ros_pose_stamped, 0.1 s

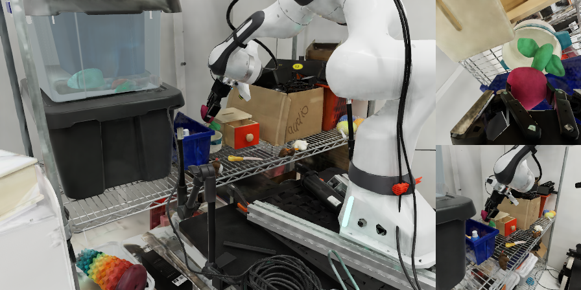R 789 -37 144, 42 26 -87, -84 48 -26, 53. Camera -428 650 569, 80 -48 -37, -52 -85 -1
pose: {position: {x: 0.7892, y: -0.0366, z: 0.1440}, orientation: {x: -0.510, y: 0.821, z: 0.002, w: 0.255}}
gripper: {position: 0.0534}

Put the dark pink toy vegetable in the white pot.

pose: {position: {x: 0.7895, y: -0.0362, z: 0.1418}, orientation: {x: -0.511, y: 0.821, z: 0.002, w: 0.255}}
gripper: {position: 0.0128}
